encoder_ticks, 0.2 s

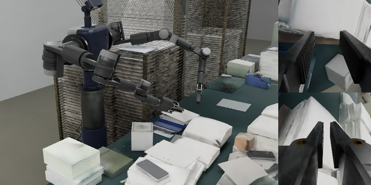R joints -8 71 -21 -86 8 16 28, 609 -23 229, 54 71 -44, 68 -6 73, 9. L joints -11 80 80 -36 145 71 16, 678 196 216, 7 -70 -71, 5 -71 71, 32. Camera 943 -1677 951, -32 88 -34, 94 34 0
1956,2860,1813,1070,2134,2231,2371,9,1918,2961,2959,1640,3694,2859,2230,32

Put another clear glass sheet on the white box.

1997,2841,1777,1071,2261,2290,2326,9,1918,2961,2959,1640,3694,2859,2230,33
